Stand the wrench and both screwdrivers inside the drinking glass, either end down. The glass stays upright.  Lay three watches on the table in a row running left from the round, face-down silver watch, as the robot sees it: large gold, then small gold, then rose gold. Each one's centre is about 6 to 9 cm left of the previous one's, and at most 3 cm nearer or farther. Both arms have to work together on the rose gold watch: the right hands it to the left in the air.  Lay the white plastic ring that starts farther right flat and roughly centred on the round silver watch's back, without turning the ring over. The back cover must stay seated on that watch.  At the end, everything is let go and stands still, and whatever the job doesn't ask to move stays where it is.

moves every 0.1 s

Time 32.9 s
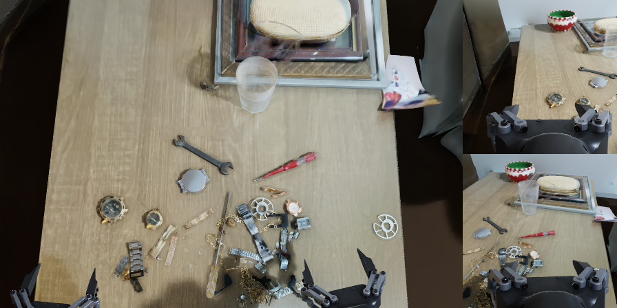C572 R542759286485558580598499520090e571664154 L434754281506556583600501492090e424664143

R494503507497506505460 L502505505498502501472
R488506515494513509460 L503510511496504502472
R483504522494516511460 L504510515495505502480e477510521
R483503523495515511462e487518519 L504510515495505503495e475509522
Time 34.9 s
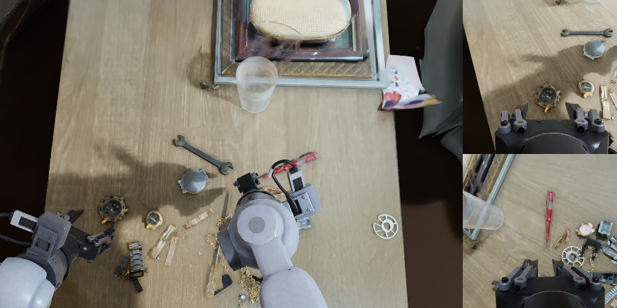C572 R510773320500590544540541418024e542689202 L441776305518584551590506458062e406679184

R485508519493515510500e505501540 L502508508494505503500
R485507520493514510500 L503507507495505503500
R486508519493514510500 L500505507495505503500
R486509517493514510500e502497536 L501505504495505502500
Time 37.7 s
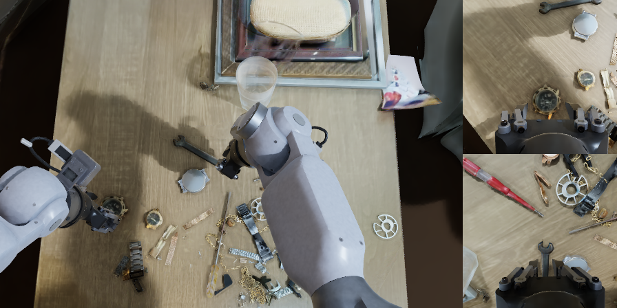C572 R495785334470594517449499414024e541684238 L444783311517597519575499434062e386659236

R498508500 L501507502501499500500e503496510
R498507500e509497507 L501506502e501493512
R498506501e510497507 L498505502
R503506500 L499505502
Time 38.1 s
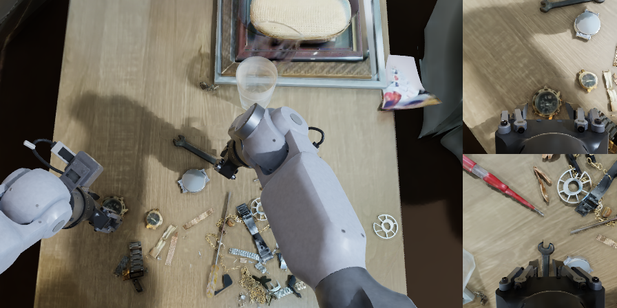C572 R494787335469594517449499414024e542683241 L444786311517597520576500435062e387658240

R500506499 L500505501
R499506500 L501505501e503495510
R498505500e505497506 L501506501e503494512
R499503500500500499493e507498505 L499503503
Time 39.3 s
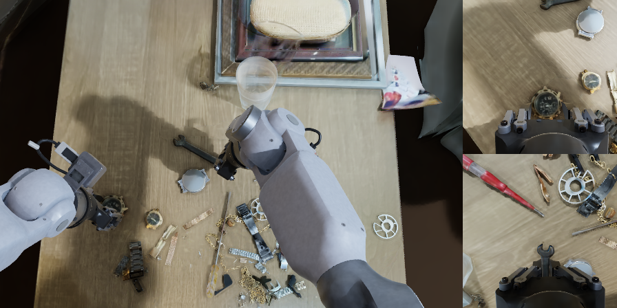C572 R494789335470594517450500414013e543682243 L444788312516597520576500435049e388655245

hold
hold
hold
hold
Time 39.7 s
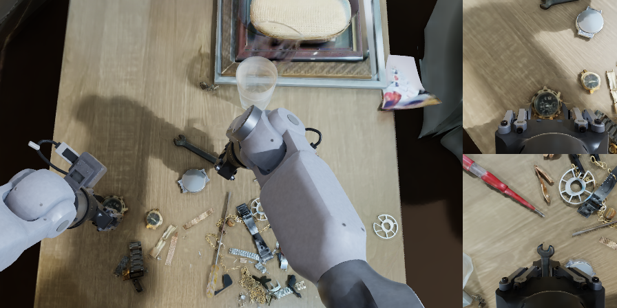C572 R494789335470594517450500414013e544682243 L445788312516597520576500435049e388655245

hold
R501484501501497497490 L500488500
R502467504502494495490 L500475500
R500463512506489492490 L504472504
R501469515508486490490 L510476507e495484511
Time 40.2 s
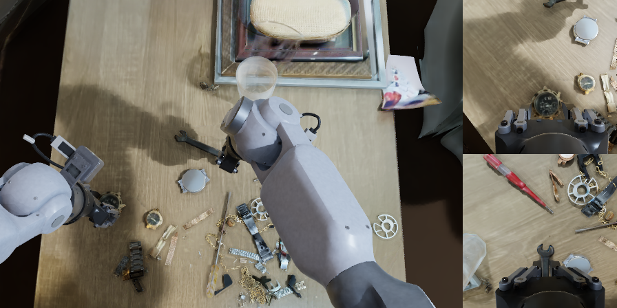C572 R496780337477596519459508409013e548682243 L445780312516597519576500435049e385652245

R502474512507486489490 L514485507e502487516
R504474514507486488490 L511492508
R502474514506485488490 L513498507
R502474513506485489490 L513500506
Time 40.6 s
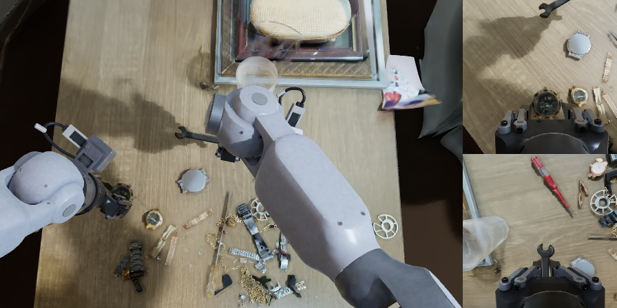C572 R498771341489597524481522404013e553680247 L451777315517597520576500435049e387649250

R503474514507486489490 L512500508e511493517
R504475513507486488490 L512500509e512490520
R502474513507485488490 L510500510
R503474514507485488490 L510501508
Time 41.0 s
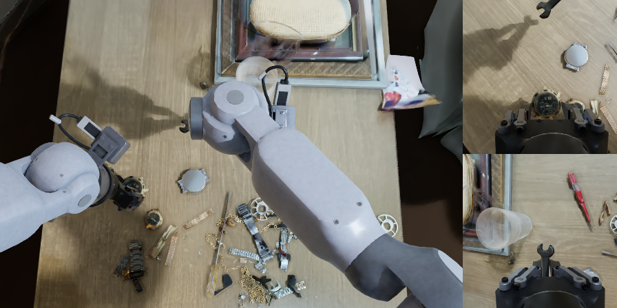C572 R500762346500595532506532405013e558676252 L456777318517597520576500435049e391647256

R504475514507485489490 L510501506
R504475514506485489490 L510501507e513492516
R505476515506486488490 L509502507e513489518
R504475516507486488490e505494508 L506502508
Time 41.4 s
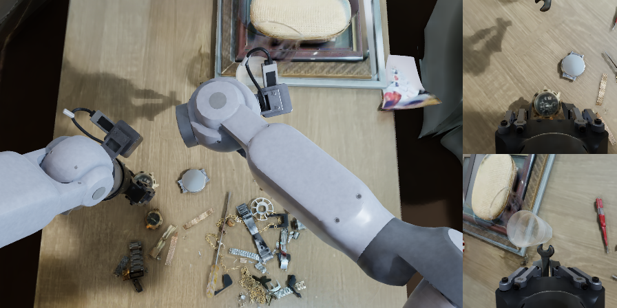C572 R503753351508591542531538413013e562672257 L460777321517597520576500435049e395645261

R505477515507486488490e505495505 L504504505
R505479515506486489490 L505504504
R507479517506485488490 L505504503e511494511
R507478518507486488490 L505505501e511492513
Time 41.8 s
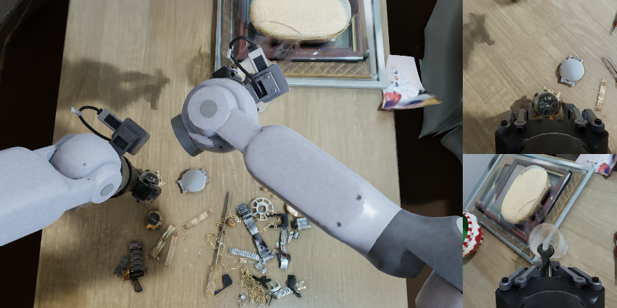C572 R506745357512584552554538425013e566669260 L463779322517597519576500435049e399645264

R507480518507486488490 L501504504
R507481518506486488490 L500504504
R508481520507486488490 L502504502
R508482520507486489490 L503504501e509495508
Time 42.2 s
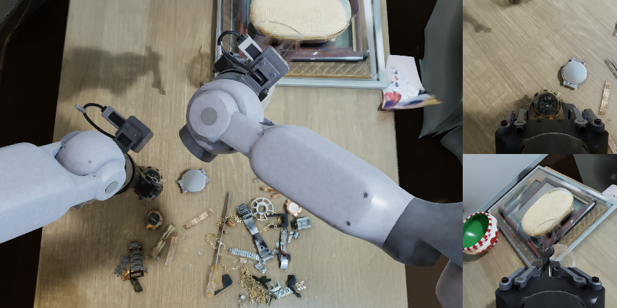C572 R509739365514576563574534442013e570665263 L464780323517597520576500435049e401644266

R504490511504492493490 L502503499e508492509
R504491510504492493490 L499502502
R503490512505488490490 L499502503
R504492510504492493490 L501502501
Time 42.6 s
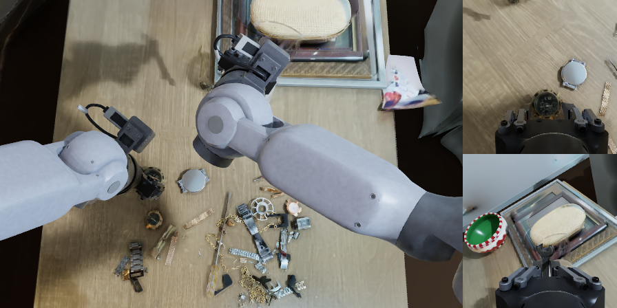C572 R511736369514571569585528455013e573662265 L464781324516597520576501435049e404642269

R502493508504491493490 L502502500
R501493509506488490490 L502503500e508495507
R503495506504492493490 L502503499e508493508
R500496505504491493490 L500502501
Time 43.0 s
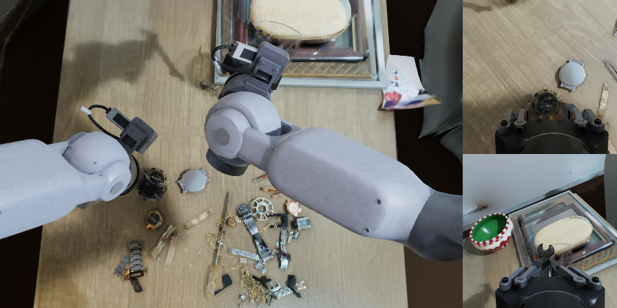C572 R512735371511565575592521468013e576660265 L465782324516597520576500435049e406641270

R500493507506488490490 L499502502
R503495506506486488490e509496497 L501503501
R501494506506486488490e510496497 L502504501
R502496505506487488490 L502504499e507498504
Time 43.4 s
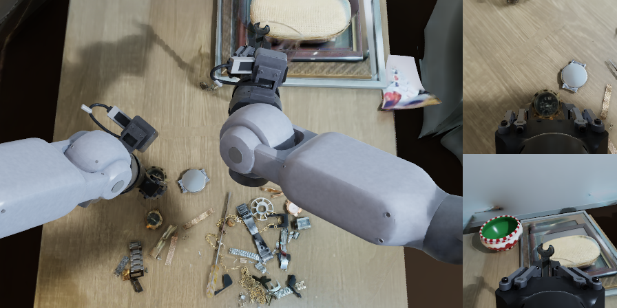C572 R512733373506556582599507488013e580658265 L465782324516597520576500435049e407641271

R500496504506486488490 L502504499e507497505
R501496504504492493490 L500502501
R501497503502498498490
R497496502
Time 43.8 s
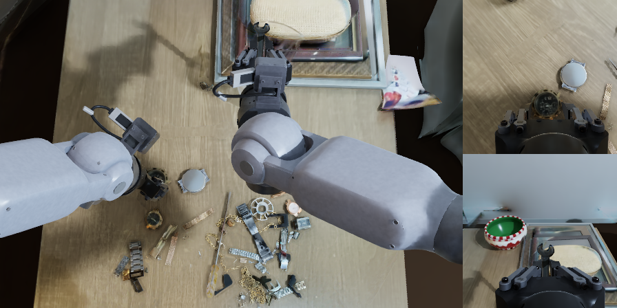C572 R513733374502552585600500498013e582656265 L465783324516597520576501435049e408641272

R498496502
R498497502
R498497502
R498497502
R500498501
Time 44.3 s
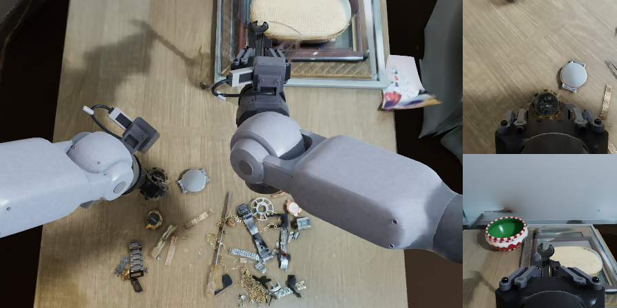C572 R512732374502552586600500498013e582656265 L465783324516597520576501435049e409641272

hold
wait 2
R496509500 L500501500
R493518500 L501502499
R494527498 L501503498
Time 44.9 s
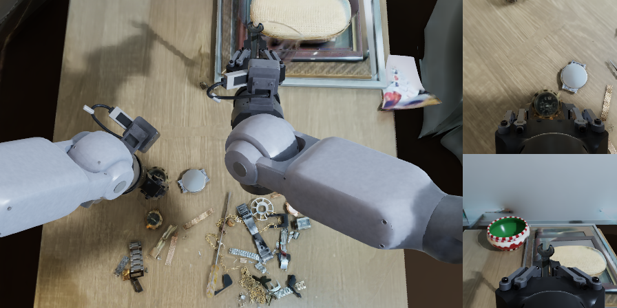C572 R511734375502551586600500498013e579658265 L465783325516597520576501435049e409641272

R500530498 L500504498
R503531499 L499505498
R502530499 L499504498
R502528498 L500504498
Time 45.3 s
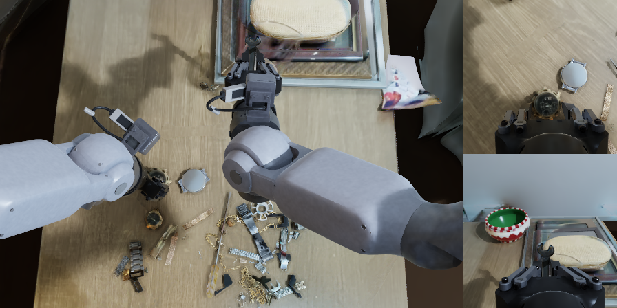C572 R510746375502551586600500498013e574662264 L465784324516597520576501435049e409642272

R503526498 L500503498
R503516499e493509494 L500503498
R502513499e494508494 L500503498e504498503
R501513500 L500503499e505498503
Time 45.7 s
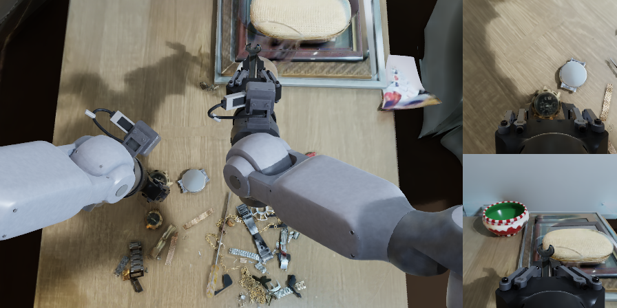C572 R510753375502551586600500498013e570665263 L466786324517597520576500435049e410642272

R501510499
R502509499 L499501501
R501509500 L500502500
R500508499 L500502499
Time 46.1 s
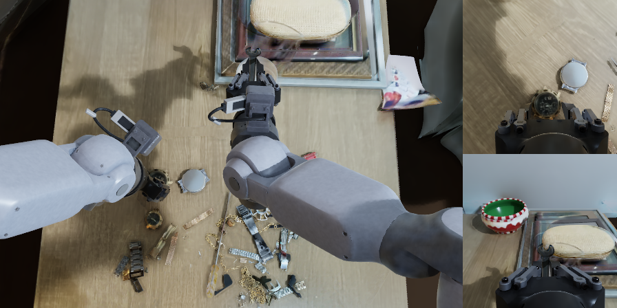C572 R510756375502551586600500498013e568666262 L466786324516597520576501435049e411642273

R501507499 L500503499
R501507499 L499503498
R500508499 L499504499
R500508499 L499504499
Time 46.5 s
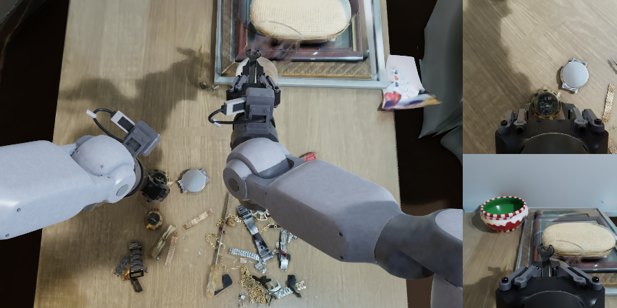C572 R510758375502551586600500498013e566667262 L466787324516597520576500435049e412642272

R500508499 L500504499
R501508498 L500503498
R501506498499500500515 L500503498500501500514
R500504498499500500515 L499502499500501500513
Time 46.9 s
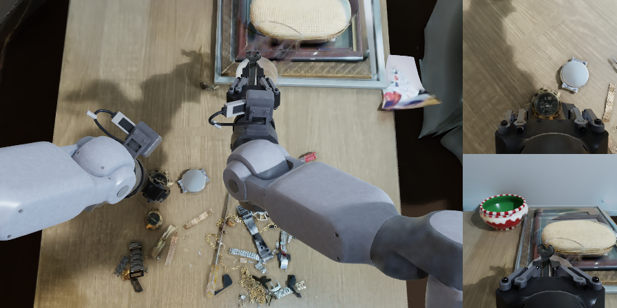C572 R510760375502551586600500498019e565668262 L466787324517597520576500435054e412643272

R500502499500500500513 L499502499500500500511
hold
R500502499 L500501498
R500502498
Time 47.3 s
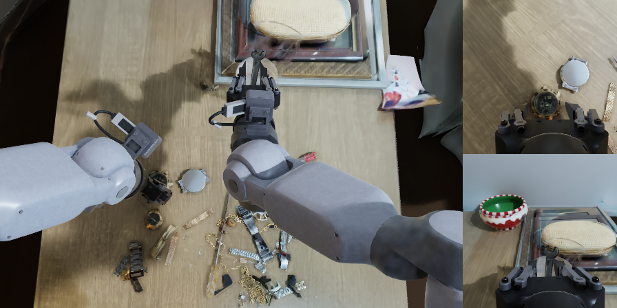C572 R511760375502551586600500498027e565668262 L466788324517597520576501435061e412643272

R500502498
hold
hold
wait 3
R500494491 L499488500
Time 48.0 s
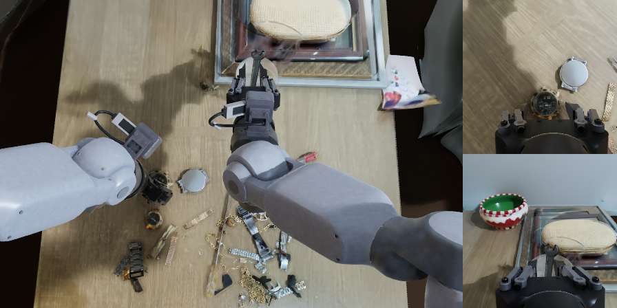C572 R511760374502551586600500498027e566668261 L466787323517597520576500435061e411642272

R499487483 L499476500
R497484478 L499472497500500500485
R494483477 L501476492500500499485
R497486476499499501500 L500486486499499499489
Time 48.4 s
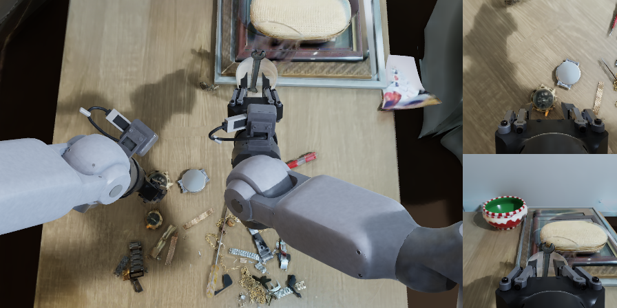C572 R511754366502552586600499498027e574666259 L465778321517597520576500435047e405636273

R500488476 L499492486
R507499478495505505500 L499495486500498500500
R511509480490509508500e509505486 L498496486
R515513486489511509500 L499498486500498500500
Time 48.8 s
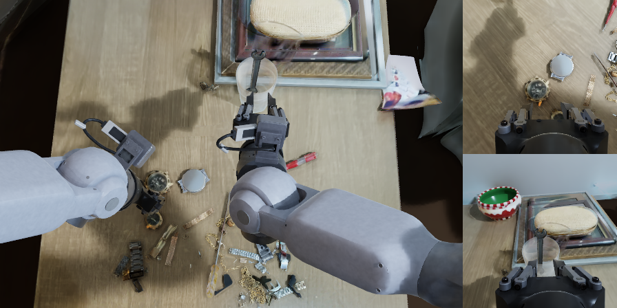C572 R515755357505560580599506490027e580666255 L464776316516597520578501437046e401635271

R518514489490512509500 L498500486
R518515488490511509500 L500501487500498499500e498497500
R518516488489511509500 L498502489e499497501
R519515489489511509500 L497503491500499501500
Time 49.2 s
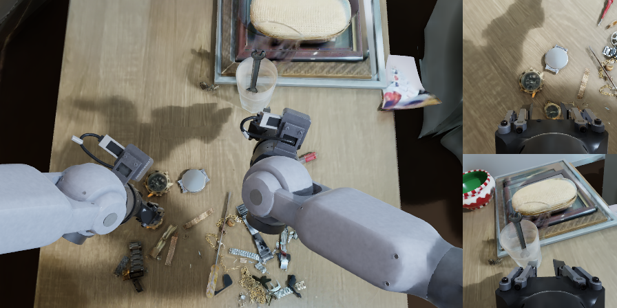C572 R522763351508574567595515472027e582667251 L464777311516597521579500439046e400635271

R518515490489511509500 L498502493500498500500
R519516489489511508500 L499503493500498500500
R519516489490511508500 L498504494499498500500
R520516489490511508500 L500503495500498500500
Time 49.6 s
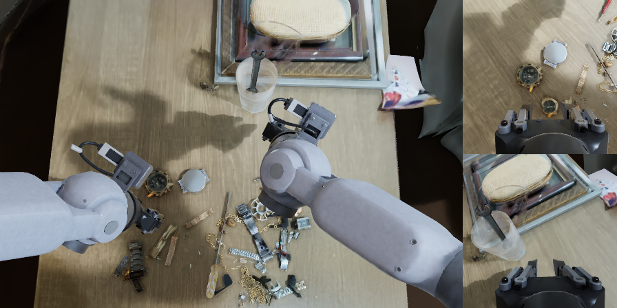C572 R528770346508585553587520456027e583668250 L464778308515597521581500441046e399636270

R521516489489511508500 L500503497500498500500
R518515491489512509500 L500503496500498500500
R516514492490512509500 L499503497500498500500
R511508495494507505500 L500502498
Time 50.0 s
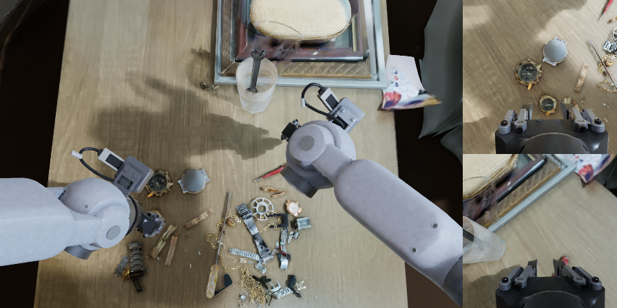C572 R535776342504592539577522440027e584668249 L464779307514597521582500443046e399637269

R508507496493507505500 L500502499500498500500
R506509494490509507500e492504501 L499502499
R508505500494507504500e493504500 L500502499
R505504500494507505500 L499502499500499500500
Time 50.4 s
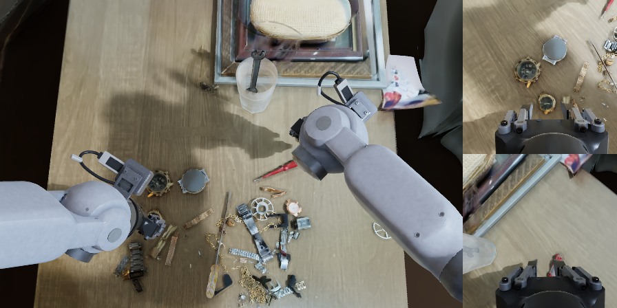C572 R536779340500596528570520431027e582669249 L464780306514597521583500445046e400638269

R503507494490509508500 L499502500500498500500
R505503500494507505500
R506501503494508505500 L499501501
R502503498491510507500 L499502500500498500500
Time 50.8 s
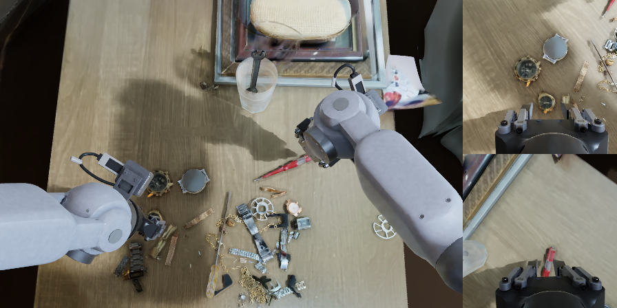C572 R537781338494598516560517422027e579669251 L464781306514597521584500446046e400639269

R505502501490511508500 L499503499
R504503501489511509500 L500503499500498500500
R505504500489512508500 L500503499501497500500
R505503500489512508500 L501503499
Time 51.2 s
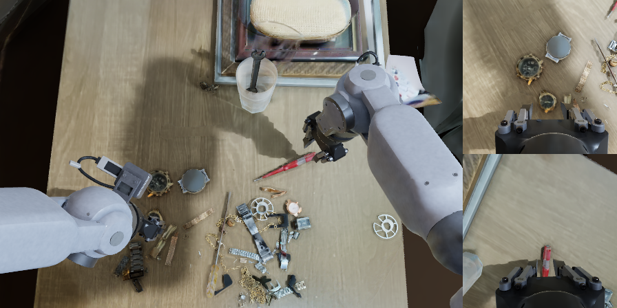C572 R538782337485599504547510413027e574668256 L464781306513597523586501449046e400640268

R504502500493507505500 L501502498
R504500503498503501500
hold
R498498501
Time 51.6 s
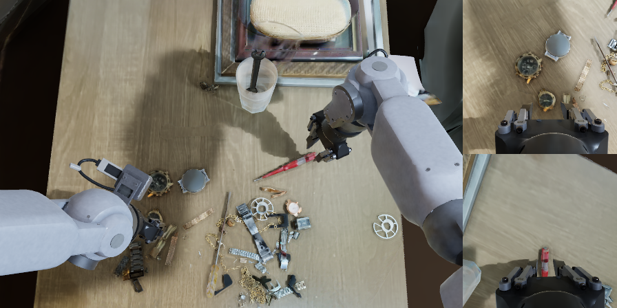C572 R539783337482598499542507409027e572667259 L464782305513597523586501449046e400640268

R499498501
R499498501
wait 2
R500503500 L501503501
R499507500 L501507502
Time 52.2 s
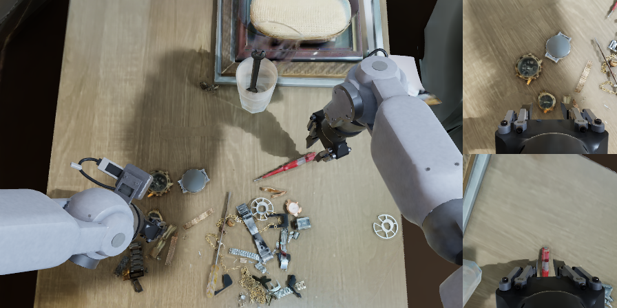C572 R539784337481598499541507409027e571668259 L464783306513597523586501449046e400640268

R499509500 L501508501
R499508499 L500507501
R500507499 L500506501
R499506500 L500506500
